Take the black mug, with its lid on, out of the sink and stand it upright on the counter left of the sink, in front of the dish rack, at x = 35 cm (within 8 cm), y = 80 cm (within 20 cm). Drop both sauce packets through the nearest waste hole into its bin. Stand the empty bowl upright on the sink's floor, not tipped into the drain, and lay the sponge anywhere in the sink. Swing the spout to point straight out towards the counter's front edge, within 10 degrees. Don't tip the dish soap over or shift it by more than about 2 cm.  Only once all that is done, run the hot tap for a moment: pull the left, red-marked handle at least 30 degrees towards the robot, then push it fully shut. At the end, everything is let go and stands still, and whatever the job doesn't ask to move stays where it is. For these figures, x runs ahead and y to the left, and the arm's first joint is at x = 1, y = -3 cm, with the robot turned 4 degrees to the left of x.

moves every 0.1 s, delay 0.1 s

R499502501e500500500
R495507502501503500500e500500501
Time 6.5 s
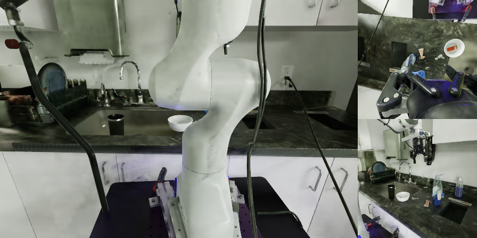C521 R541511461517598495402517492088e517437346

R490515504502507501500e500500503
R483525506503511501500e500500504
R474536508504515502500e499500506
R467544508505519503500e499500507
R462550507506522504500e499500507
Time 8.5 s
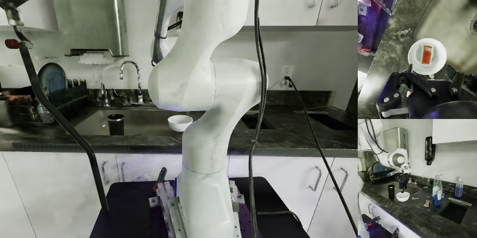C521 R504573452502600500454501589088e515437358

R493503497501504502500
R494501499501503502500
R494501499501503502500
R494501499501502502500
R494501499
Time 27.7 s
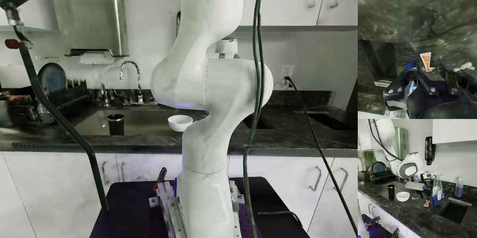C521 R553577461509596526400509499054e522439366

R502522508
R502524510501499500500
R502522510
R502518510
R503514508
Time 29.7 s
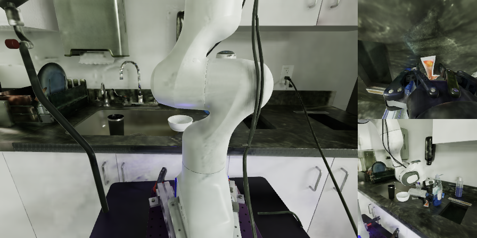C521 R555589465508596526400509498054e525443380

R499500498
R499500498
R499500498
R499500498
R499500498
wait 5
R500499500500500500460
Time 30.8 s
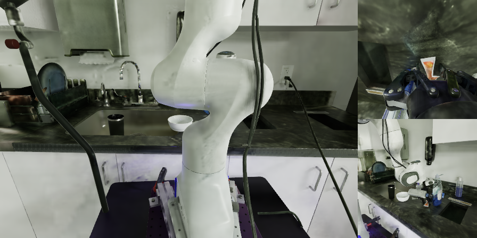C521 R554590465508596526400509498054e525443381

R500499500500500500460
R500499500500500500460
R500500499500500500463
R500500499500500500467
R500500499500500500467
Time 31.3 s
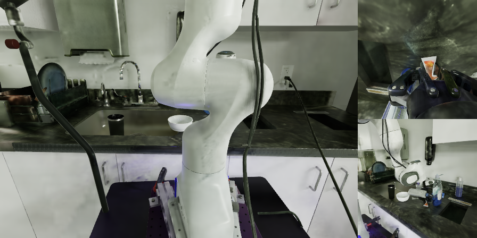C521 R554589465509596527400510498033e524443379

R500500499500500500467
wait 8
R499487495
R497474492
R496457487
R494442485
R493435483
R492435481
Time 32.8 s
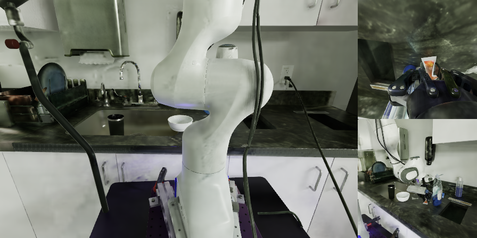C521 R554579462508596526401509497033e522440368

R496449478499500501490
R501463476498500500490
R509482472496498500490
R516496469495496500490
R526505468494495500490
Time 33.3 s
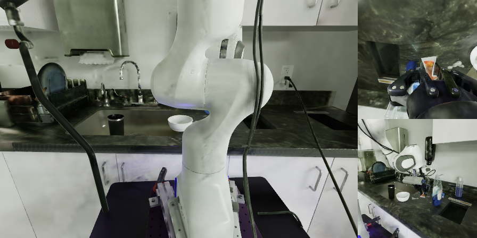C521 R554567453506597524400508495033e518437350

R534509470494495499490
R529505479496497499490
R534504487497499498490
R540504494497500498490
R540505497497500498490
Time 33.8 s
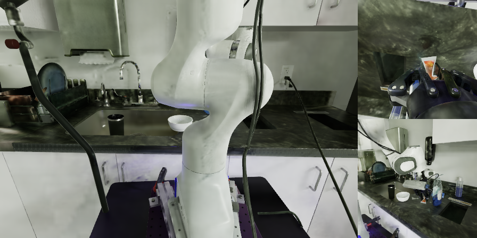C521 R564570444505598521401507492033e520437348

R546507507497501497490
R551509516497502497490
R553510523498503497490
R554512531498503497490
R553514536499502498490
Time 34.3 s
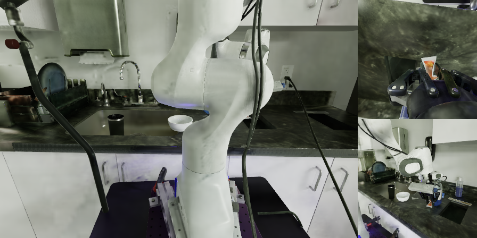C521 R578572444506598520400508495033e524438356

R551515540
R548515543
R545514542499501498490
R539513539
R534511535
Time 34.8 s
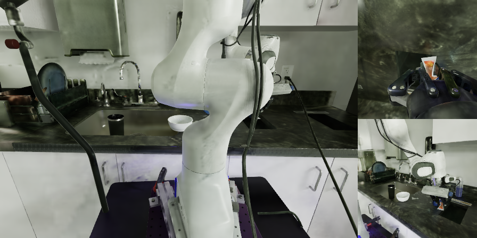C521 R592577455507598520400508497033e529441372

R526507528
R522505524
R519503521
R517503519
R515503517
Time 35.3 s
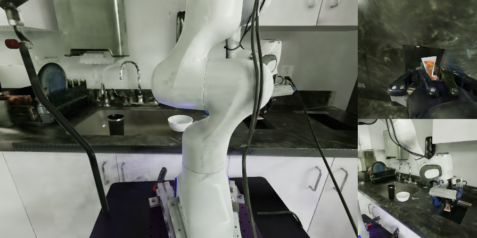C521 R598579461508598520400509497033e532444380

R514503517
R514503516
R514503517
R513503516
R511502514
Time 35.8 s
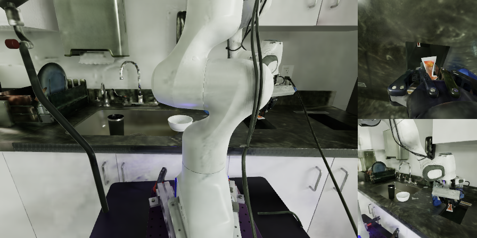C521 R600580464508598520400509497033e533446383

R509502512
R507501510
R506501509
R506500509
R506500509
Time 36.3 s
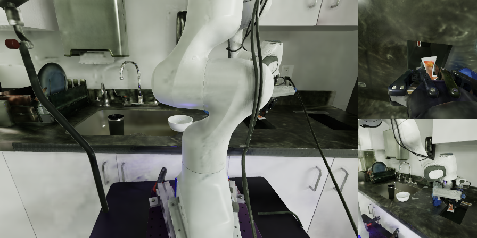C521 R601580465508598520400509497033e533447385

R506501508
R505501506
R503502503
hold
hold
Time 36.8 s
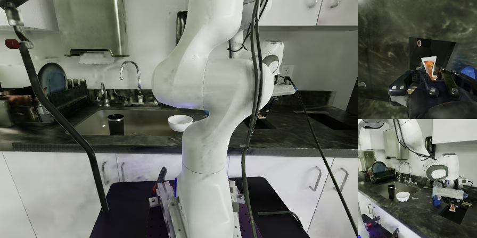C521 R603580467508598519400509496033e534448386

R499499499
R499498499
R499498499
R499498499
R498498499
R498498499
R498498499
R498498499
R499498499501500500540
R499498499501500500540
R499498499501500500540
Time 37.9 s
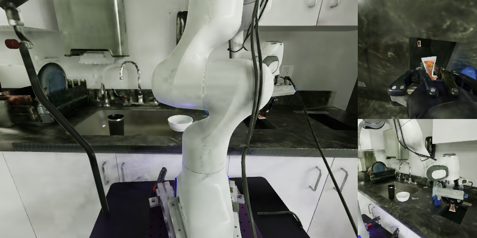C521 R603581467508598519400509497042e534448387

R499498498501500500540
R499499498501500500533
R498500498500500500520
R499501498500500500508
R499501499
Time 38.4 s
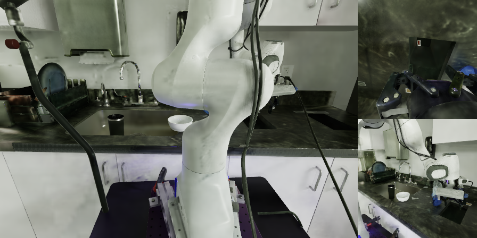C521 R603580467508598520400508497088e534448386

hold
hold
hold
hold
hold
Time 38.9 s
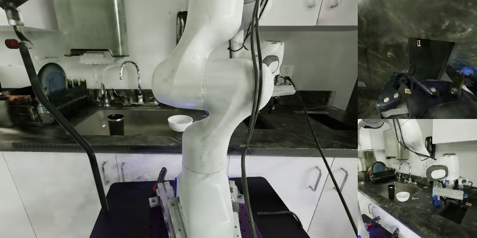C521 R602580467507598519400508496088e534447385

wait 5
R489497492500503498500
R477494484500505495500
R465491477500507493500
R457488472500508493500
R453485470501508493500
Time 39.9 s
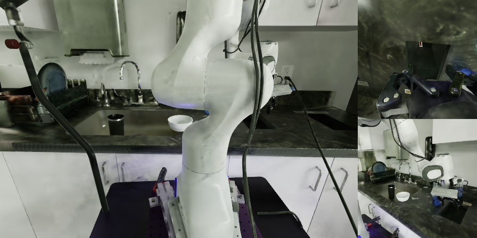C521 R596579463515597519401515501088e531445381

R465487476501507496500
R467488480502509496500
R478490487502508497500
R476491489502510495500
R482493492501508496500
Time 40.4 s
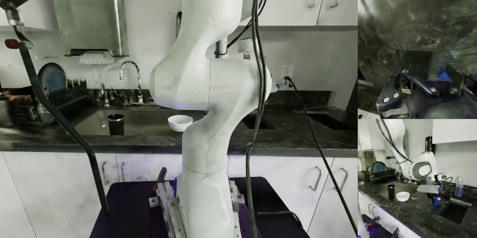C521 R584576456523596518403521510088e527440369

R479493491501510495500
R475491495501515494500
R469490498502521492500
R467489505502524492500
R469489510502526491500
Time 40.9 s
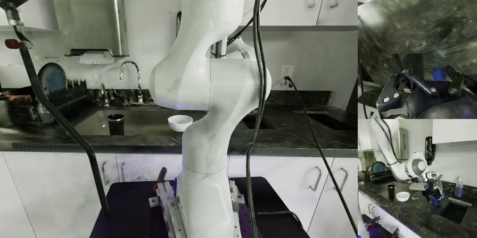C521 R572574455532593516408527528088e525439364

R476490516502527491500
R482490521502527490500
R487490527502527489500
R489493530502527489500
R489498532502528489500
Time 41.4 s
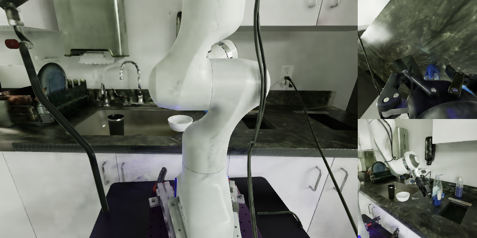C521 R559571459543590507424532556088e521439365

R488501534502529490500
R487503535502529490500
R486503536502529490500
R485503538502529491500
R484503539502529491500
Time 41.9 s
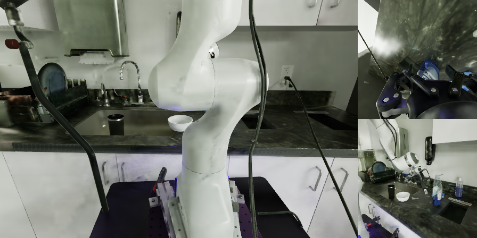C521 R551570468550586495450534579088e517442377

R485503545503527494500
R485504550503526496500
R491505544502521497500
R498507547502515501500
R502509550503510506500
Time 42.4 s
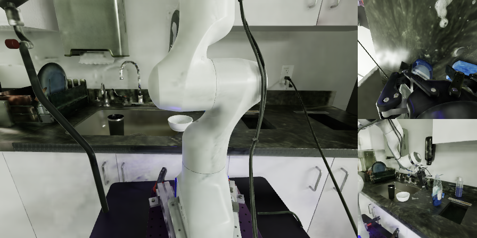C521 R544570481547587485472531591088e514447390

R505509547503507507500
R512509548503500511500
R516512550503494515500
R519514549503489518500
R522514547504488518500
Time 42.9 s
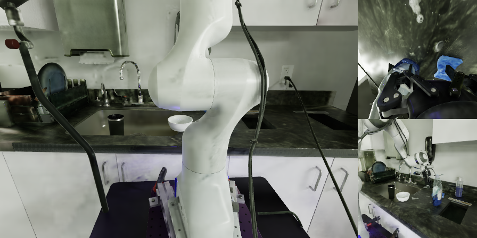C521 R545571496530595490465521591088e516452398

R517513535502491512500
R514513532502492511500
R509513530502492510500
R508513530502492511500
R509512525501494508500
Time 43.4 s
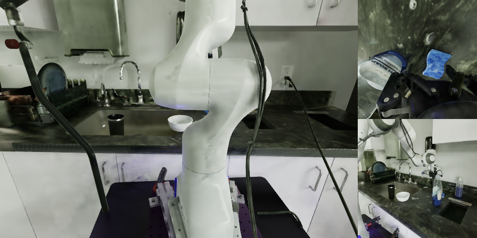C521 R550573506514599497451509586088e523456402

R509512523501495506500
R508512521500496506500
R506512520500497506500
R506512519500497505500
R507512517500497505500
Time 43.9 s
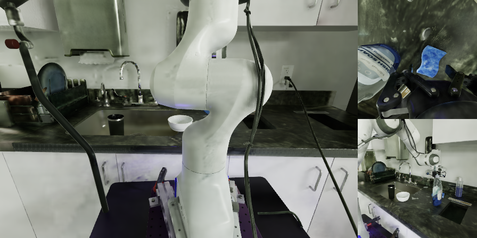C521 R552574511505600500444503583088e527459404

R506512516500497505500
R506511516499497505500
R505510513499498503500
R504510510
R502510507
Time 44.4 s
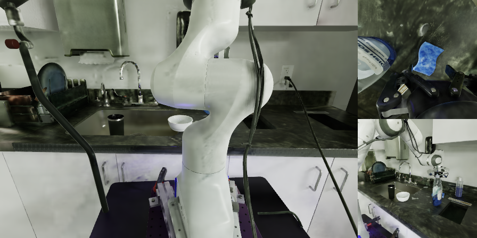C521 R554575514501600503441499581088e529461406

R501509505
R501509505
R502508505
R502506504
R502503503
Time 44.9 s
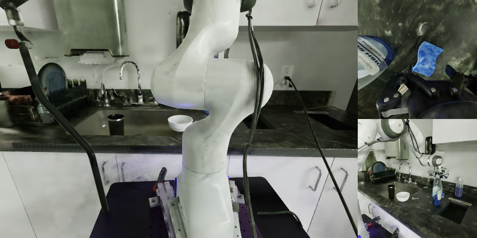C521 R554577515500600501441500581088e530463408

hold
R501498499
R500497498
R500497497
R500498497
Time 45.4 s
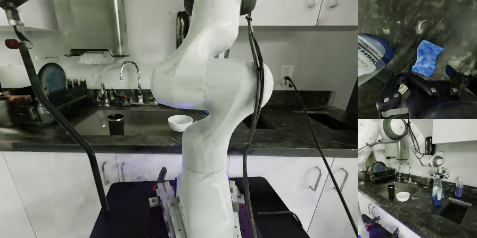C521 R554578516500600501441500581088e530464409

R500498497
R500498497
R500498497
R500498497
R499507497500501500500
R498516497500502500500
R498523497
R499527499500503500500
R500527503501503499500
R500525505502503499500
R501523506502503499500
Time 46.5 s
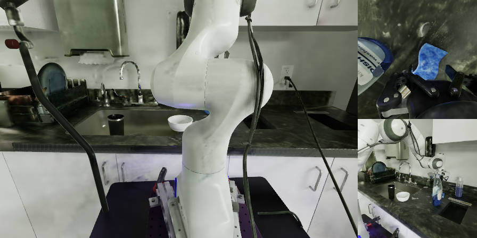C521 R553584514499600499442501581088e530465410

R501520506502503499500
R501516505502503499500
R501515506502503499500
R501516506502503499500
R501516505502502498500
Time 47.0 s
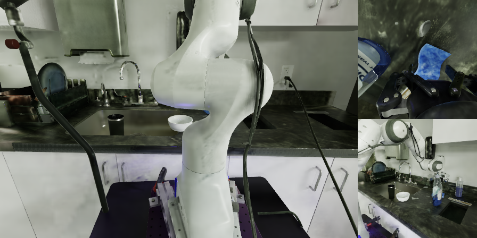C521 R553587514499600499442500581088e531467412

R502514505502502498500
R502512505502502498500
R502509505502502498500
R502508505502502498500
R502508505502502498500
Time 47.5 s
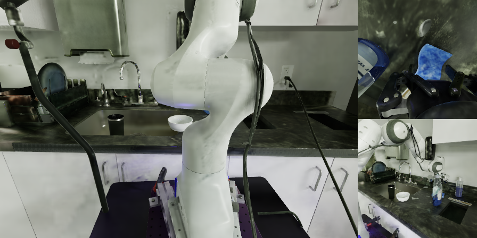C521 R553589514499600499442500581088e531468412

R502508505502502498500
R501507504
R500506502
R500503501
hold
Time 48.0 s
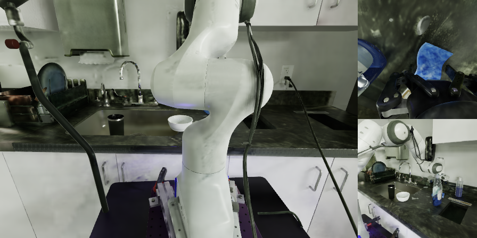C521 R553591516499600501444499583088e531469413

hold
R501498500
R502498499
R502498499
R501498500
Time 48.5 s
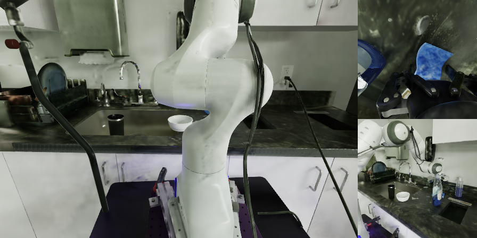C521 R553591516500600501444500583088e530469413

hold
hold
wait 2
R500498500500500501460
R500498500500500501460
R500499500500500501460
